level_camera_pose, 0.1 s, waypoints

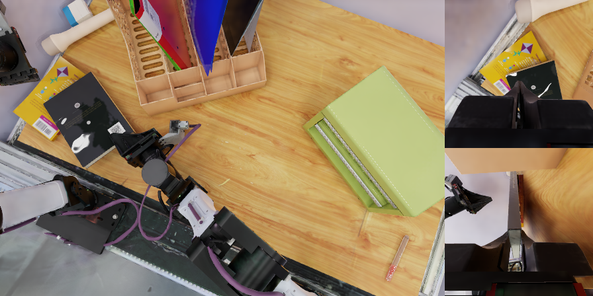R -259 701 142, -63 17 76, 10 99 -14, 18. L -433 619 273, -14 90 41, 95 1 30, 0. Camera 749, 0 99 16, 100 0 0
R435675286437517576510599486018 L392655318486590541595501530000

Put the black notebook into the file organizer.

R446667285445520581533594499000 L393652319486590541595500530000
